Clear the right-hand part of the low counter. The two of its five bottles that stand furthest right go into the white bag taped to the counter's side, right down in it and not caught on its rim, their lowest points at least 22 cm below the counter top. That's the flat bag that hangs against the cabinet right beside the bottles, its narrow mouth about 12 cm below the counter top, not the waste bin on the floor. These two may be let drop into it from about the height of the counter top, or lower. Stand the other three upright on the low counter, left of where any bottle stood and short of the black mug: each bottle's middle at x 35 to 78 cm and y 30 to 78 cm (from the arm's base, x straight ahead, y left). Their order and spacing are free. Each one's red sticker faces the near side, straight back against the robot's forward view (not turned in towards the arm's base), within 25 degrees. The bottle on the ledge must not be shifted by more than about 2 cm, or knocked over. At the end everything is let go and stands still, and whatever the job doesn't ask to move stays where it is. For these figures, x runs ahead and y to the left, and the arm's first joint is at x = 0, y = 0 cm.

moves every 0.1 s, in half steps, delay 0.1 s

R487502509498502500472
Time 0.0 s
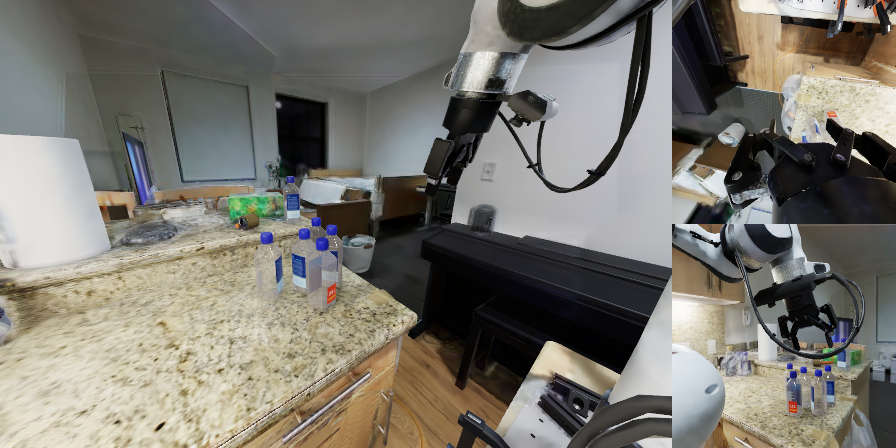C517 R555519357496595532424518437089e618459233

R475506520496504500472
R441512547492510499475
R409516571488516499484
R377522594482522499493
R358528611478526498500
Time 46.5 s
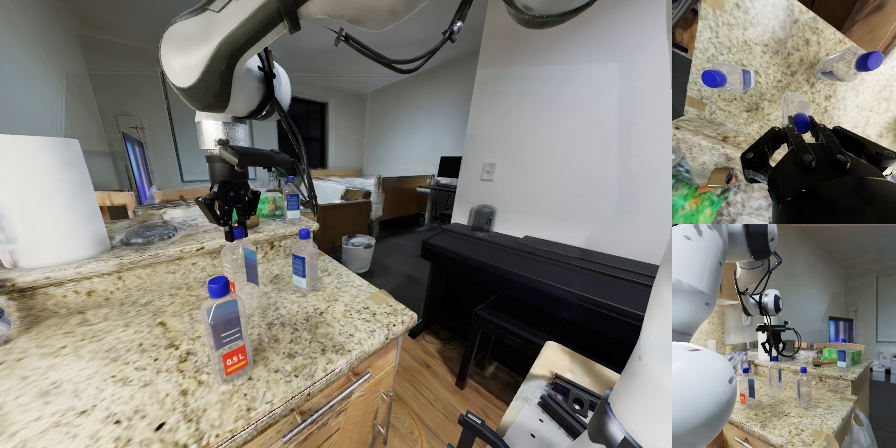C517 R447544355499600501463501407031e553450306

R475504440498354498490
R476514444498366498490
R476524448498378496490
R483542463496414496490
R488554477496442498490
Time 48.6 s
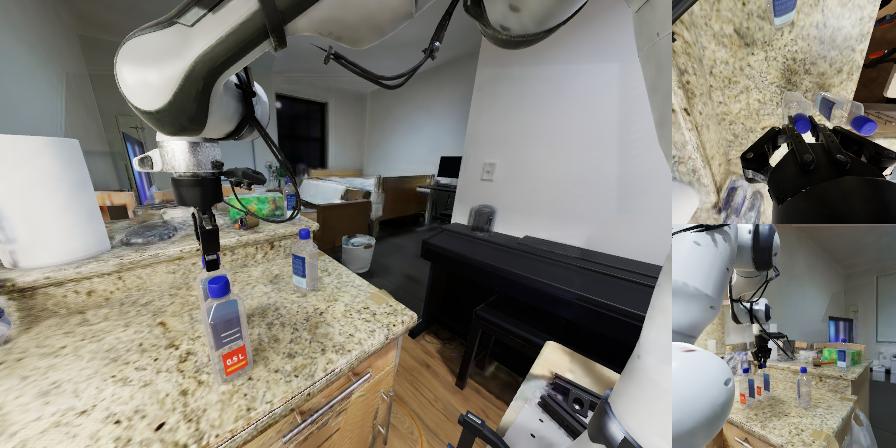C517 R440554342500600500561500421031e550452308

R500500500500502500529
R500482500500502500529
R500464500500502498522
R506430506500502498514
R513400509500502498505
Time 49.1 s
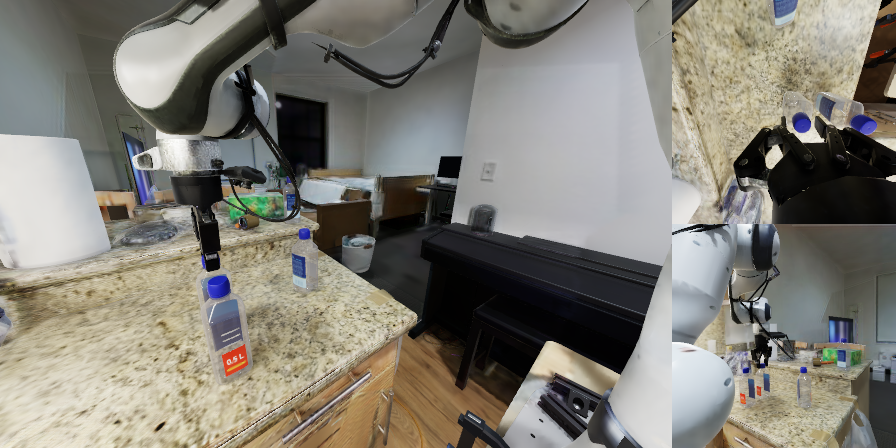C517 R440552342499600500561501420057e551452308

R536400527
R556412544
R588444571
R611472594
R629490608
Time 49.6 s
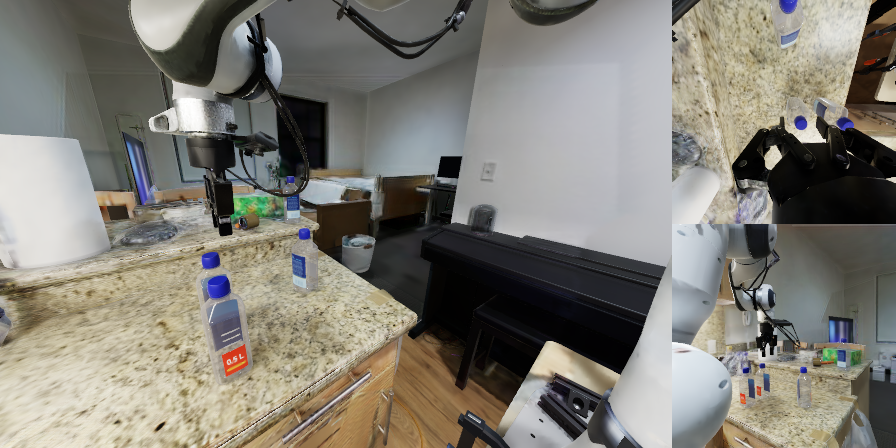C517 R446538351498600502560502420060e556448305

R639498614
R637498612
R635498608
R613510590
R592522573
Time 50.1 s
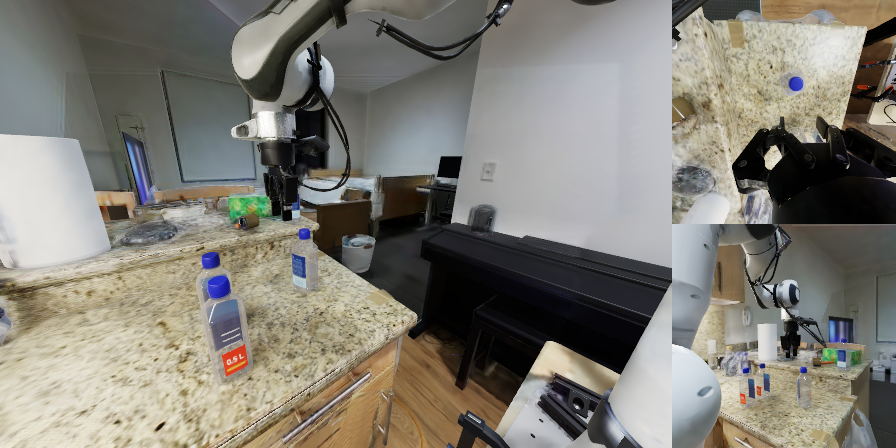C517 R471538375501600500560500420060e564445305

R557536540
R529544516
R510532499
R502518494
R498506496
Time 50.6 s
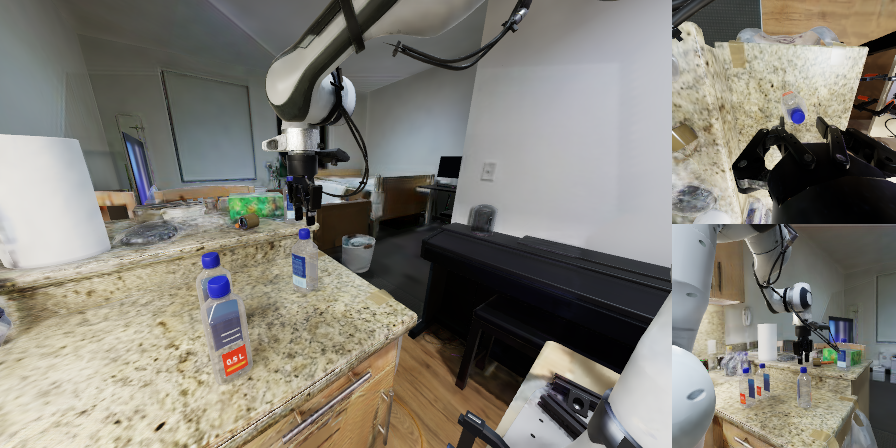C517 R481544383501600500560500420060e567444306

hold
hold
hold
hold
hold
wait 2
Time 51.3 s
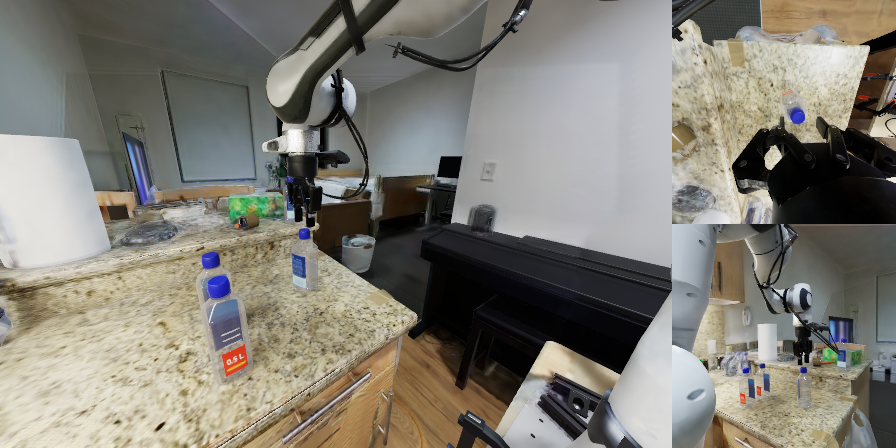C517 R481544382500600500560500420060e567444306

hold
hold
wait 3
R500510500
R500522500
R500538498
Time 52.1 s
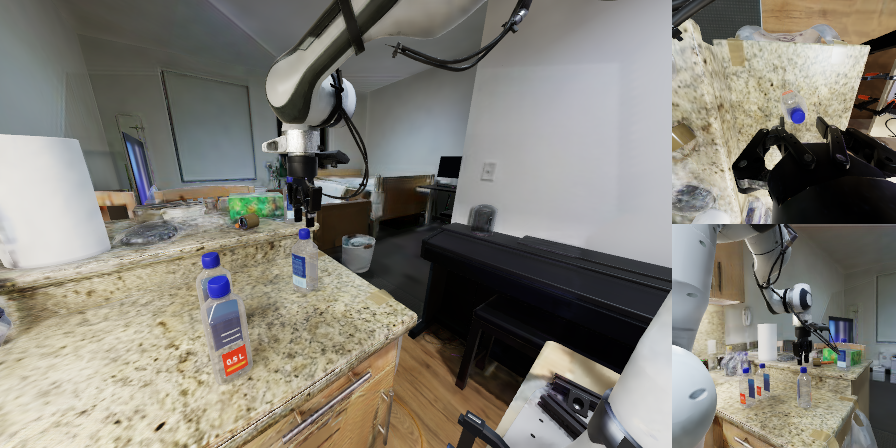C517 R480545382500600500560500420060e567444306

R500550498
R500554498
R498552500
R498538502
R498526504
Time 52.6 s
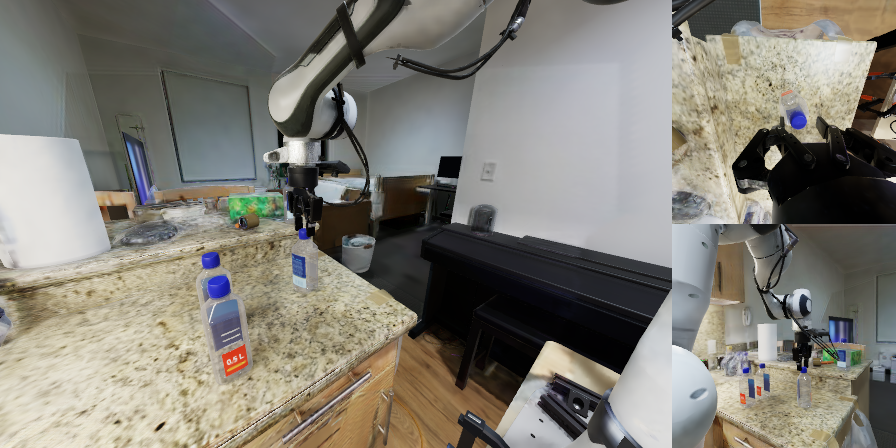C517 R481551381499600500560500420060e566445307

R498516504
R498510504
R498510504
R500508504
R500504504
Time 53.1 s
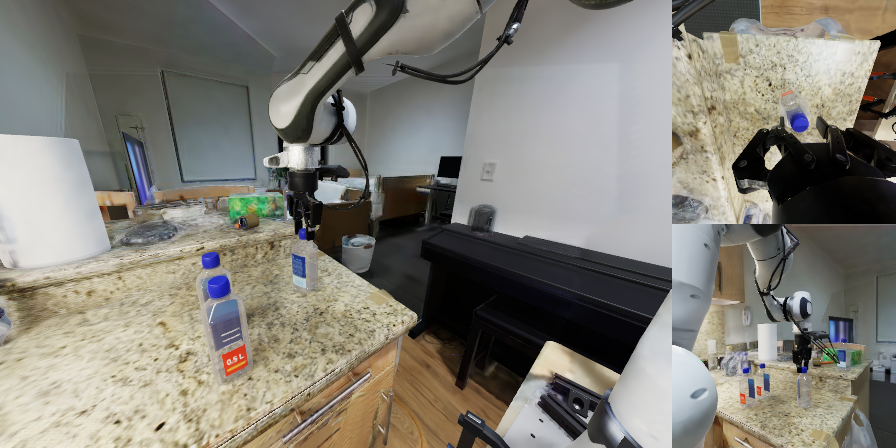C517 R480553382499600500561500420060e566445308

hold
hold
hold
hold
hold
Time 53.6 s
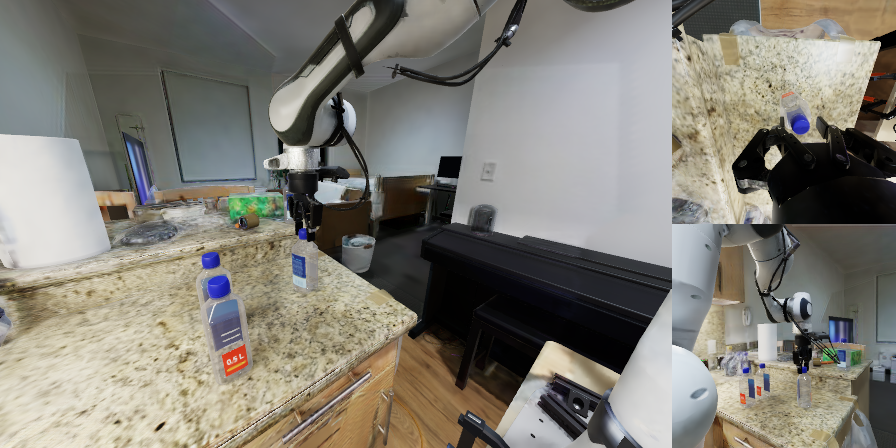C517 R481554382500600500560500420060e565446309

hold
hold
R498498500500500500460
R498498498500500500460
R500500498500500500460
R500500498500500500460
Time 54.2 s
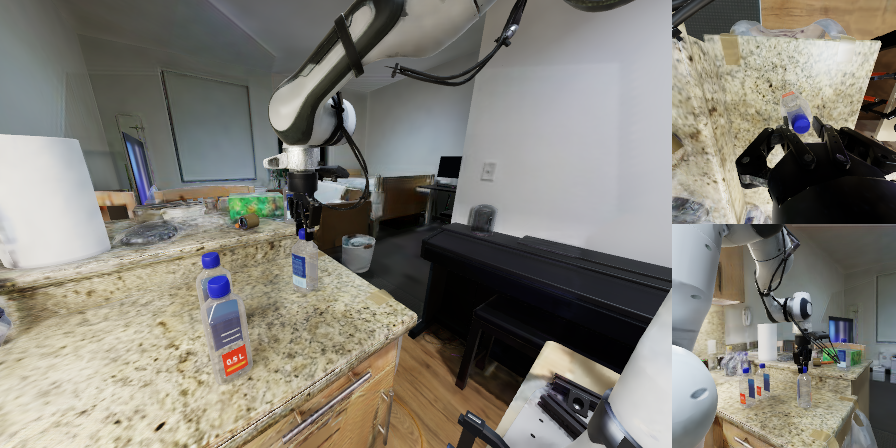C517 R480554382500600500560500420043e565446309

R500500498500500500461
R500500498500500500468
R500500500500500500468
R502500500500500500469
R500480500500502500490
R500462500500506500490
R479448492498538500490
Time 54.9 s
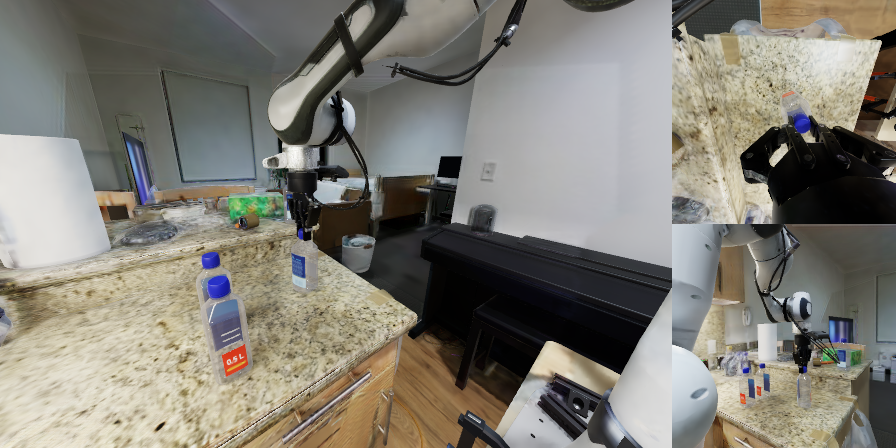C517 R480553382500600501560501420031e565446308

R462438481498570498490
R427450465498596498490
R429466465496582498490
R409486463496590498490
R428500477496572498490
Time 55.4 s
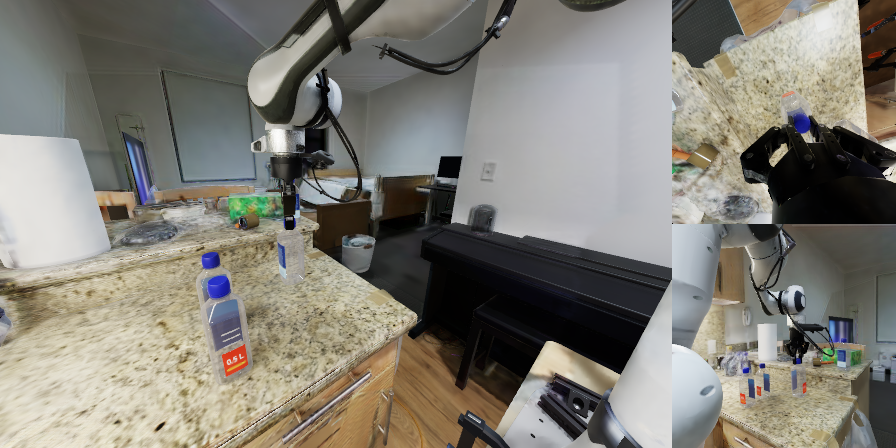C517 R470544378499600502520502402031e563446308

R408506477496586498490
R425508484496572496490
R402504477496586496490
R421502484496570496490
R398500478496586496490
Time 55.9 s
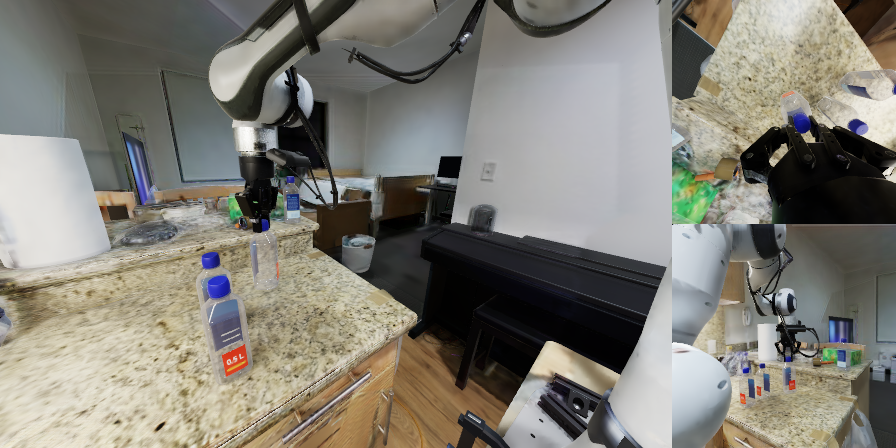C517 R454545372498600501470500405031e555451311

R419502484498570496490
R398502478498586496490
R419502484498568496490
R410506481498586496490
R404512479498604496490
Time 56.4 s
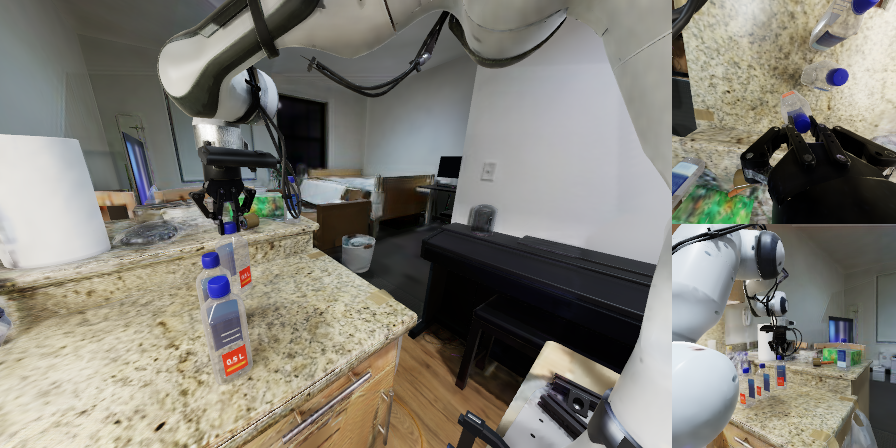C517 R437545366498600501428499431031e544458313

R419532486498592496490
R437552489498568496490
R464556497496538496490
R484548505496520496490
R493526511498510498490
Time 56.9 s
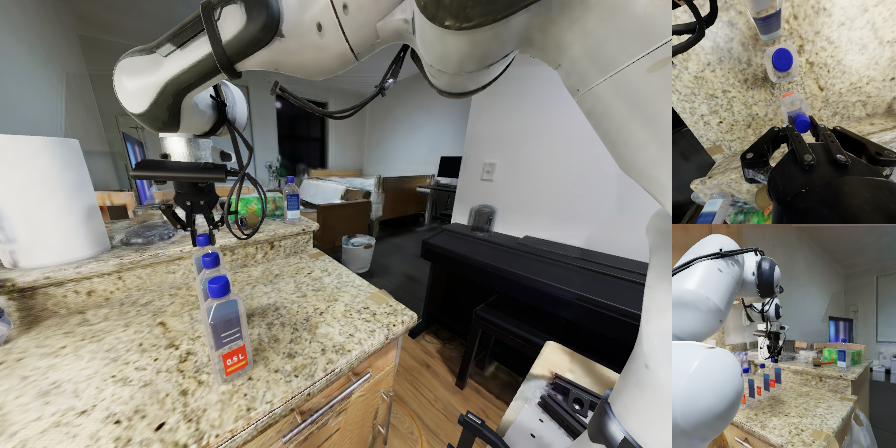C517 R425552362500600501405500469031e535467313

R495508510
R496504504
R496504502
R496504500
R496504500
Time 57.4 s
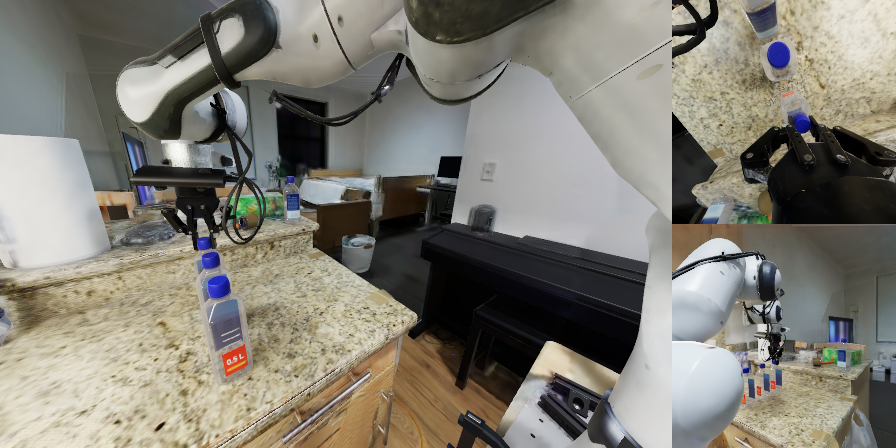C517 R425553363500600501404500473031e533468314

R498504500
R498504498
R500504498
R502504496
R502504496
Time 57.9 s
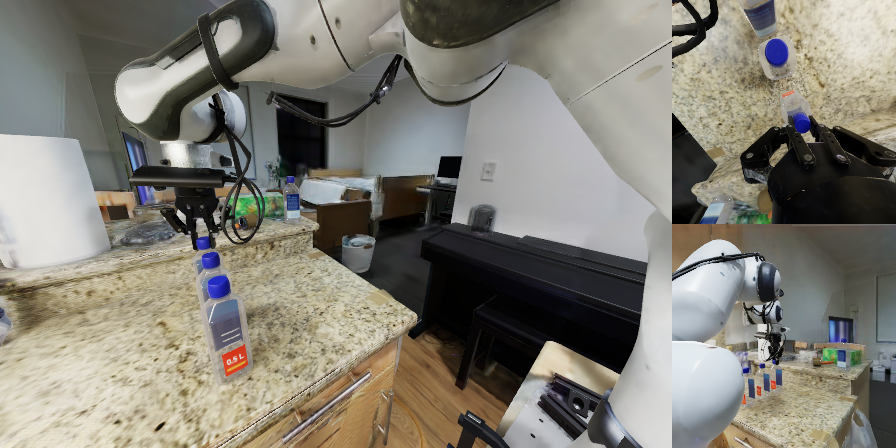C517 R424553364500600501404500473031e533469313

R504504496
R504504496
R504504496
R502504496
R502504496
R502504498498498498538
R502502498498498498538
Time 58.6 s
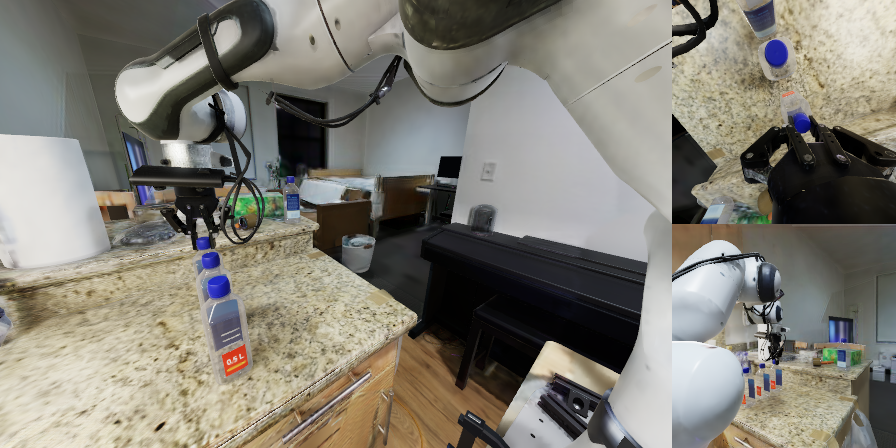C517 R424553364500600500404500473031e533469314

R502484500500498500538
R498458504500498502530
R498406504502498502521
R498366504502498502512
R498364504
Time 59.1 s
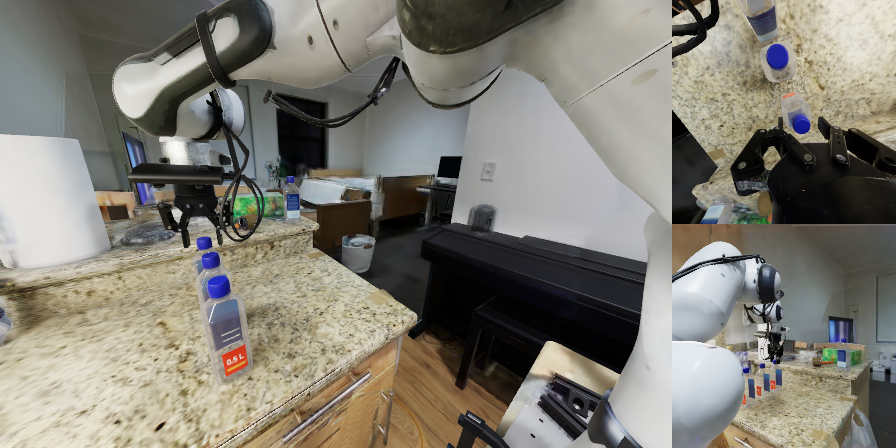C517 R424551363501600499404501473067e532470314

R500376502
R502416504
R504450504
R504472506
R504480506
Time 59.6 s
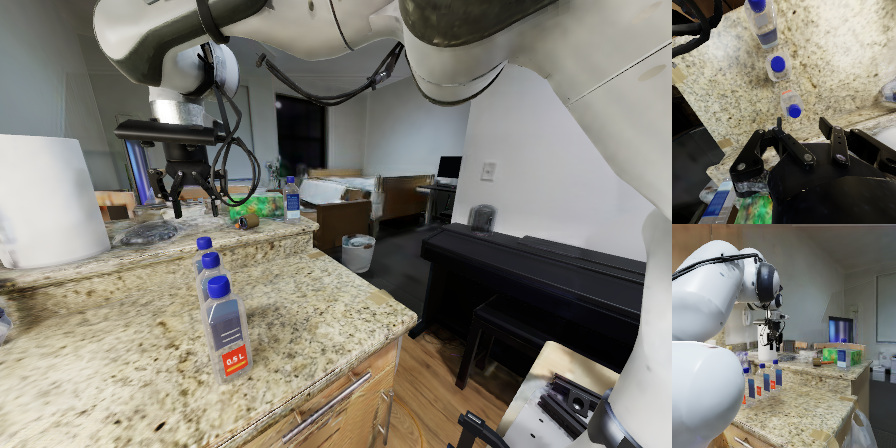C517 R424536363501600499404501472069e532469313

R504480506
R502480506
R504482506
R504484504
R506488504
R506492504
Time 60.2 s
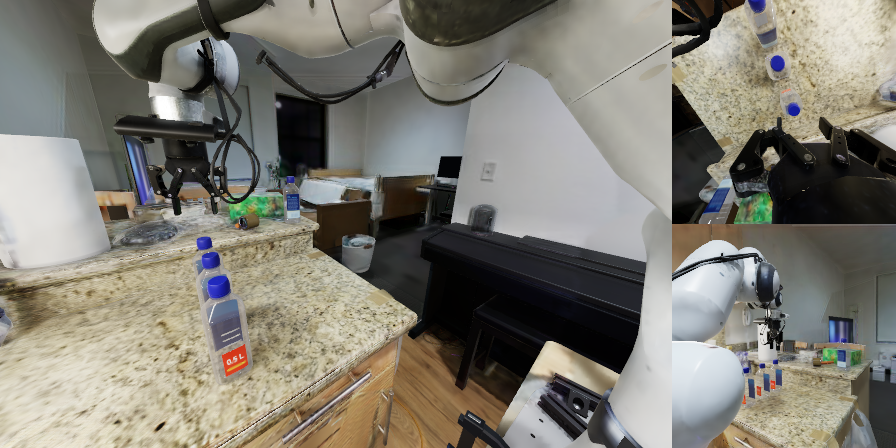C517 R423534363500600500404500472069e532469313

R506498502
R504500502
R504504500
R504504500
R502504500
R502504500
hold
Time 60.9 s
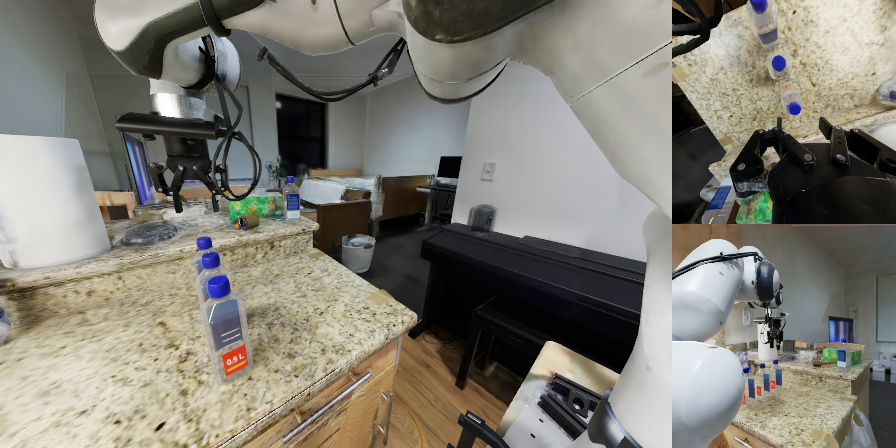C517 R424533364500600500404500472069e533469312

hold
hold
hold
hold
hold
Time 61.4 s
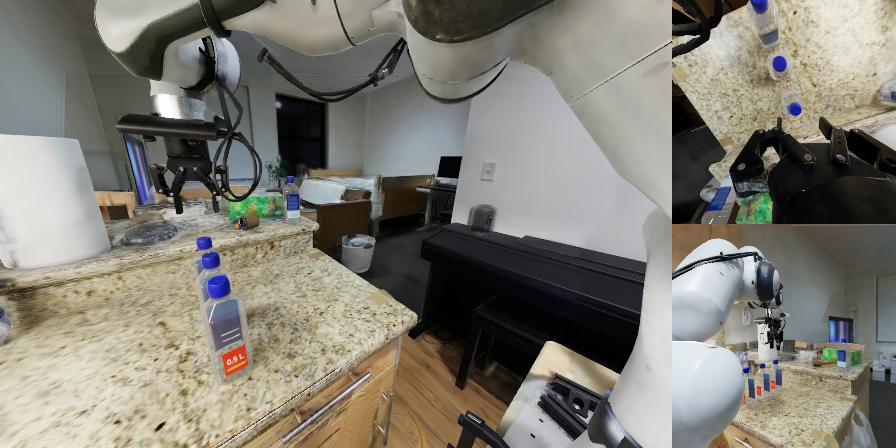C517 R424533363501600500404501472069e533468312

hold
hold
hold
hold
hold
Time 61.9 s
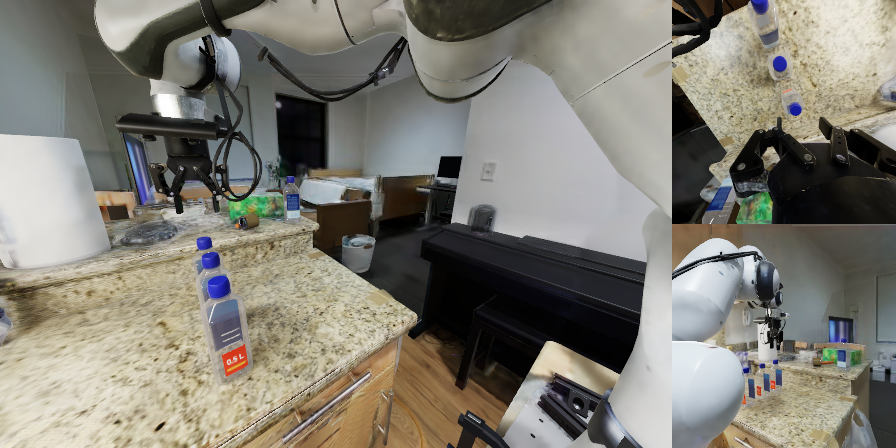C517 R424533363501600500404501472069e533468312

hold
hold
hold
hold
hold
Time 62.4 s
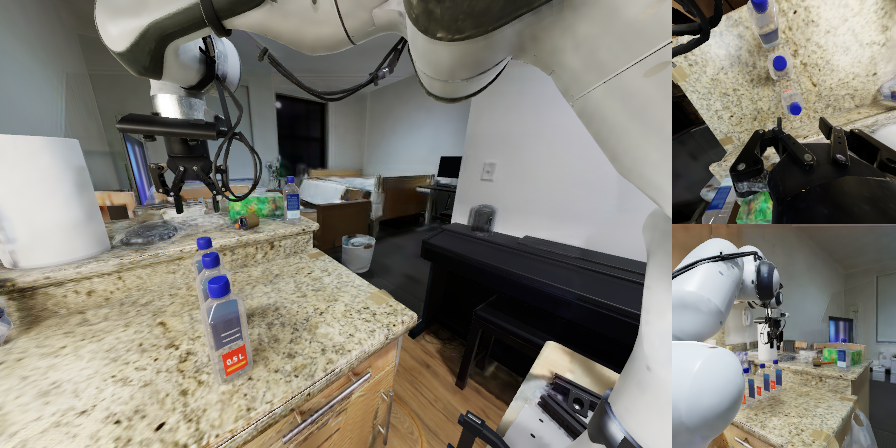C517 R424533364501600500404501472069e533468312

done
